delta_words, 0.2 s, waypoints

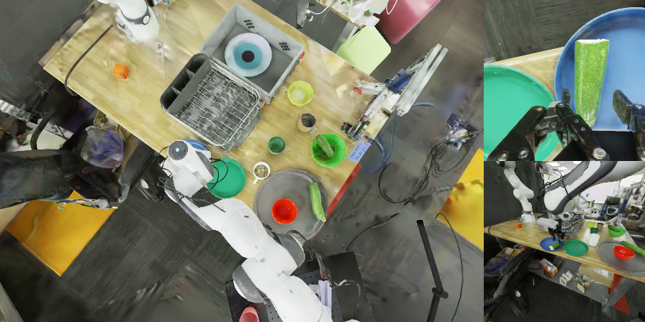R -206 1271 192, 0 100 -1, -67 1 75, 54. Camera 1328, 0 99 16, 100 0 0

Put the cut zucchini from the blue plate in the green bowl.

R left 6 down 18 away 9 tipaway 1 ccw 2 tipleft 1 open 1
